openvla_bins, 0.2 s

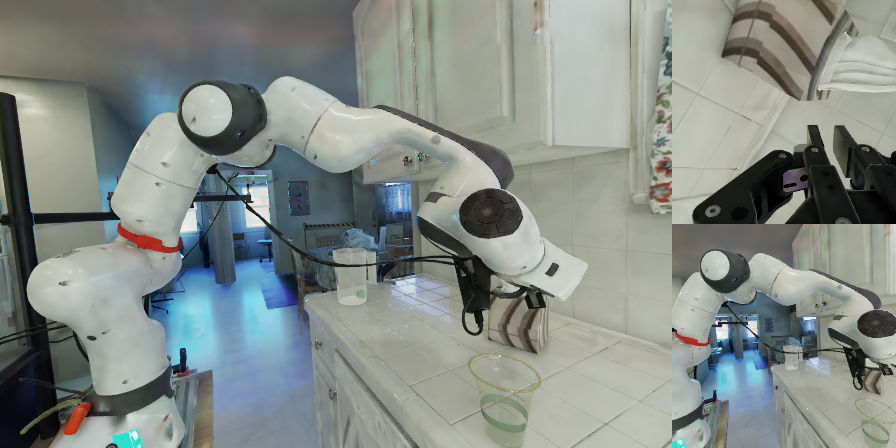R 412 129 566, 64 42 64, 3 -85 53, 16. Camera 388, -7 -100 -7

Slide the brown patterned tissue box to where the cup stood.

145 134 141 142 133 140 0
